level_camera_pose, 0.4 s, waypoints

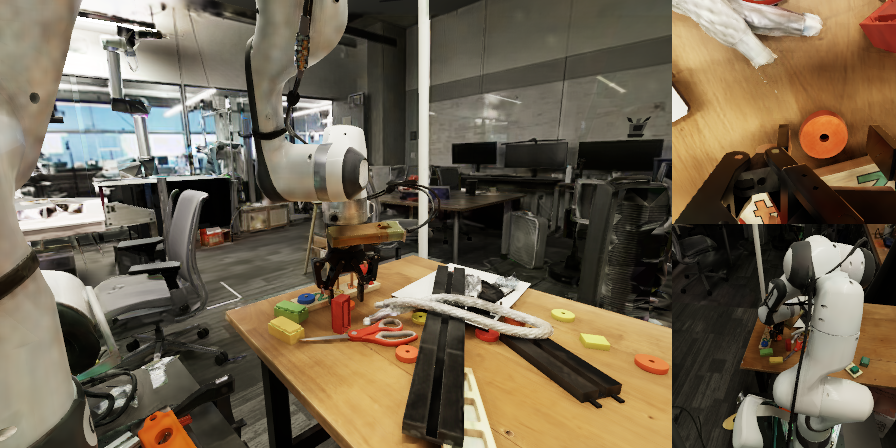R 13 298 646, 0 100 0, -95 0 -30, 56. Camera 319, -1 21 98, 100 3 0
R503575411500600500405500470056

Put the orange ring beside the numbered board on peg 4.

R504576412500600500404500471056
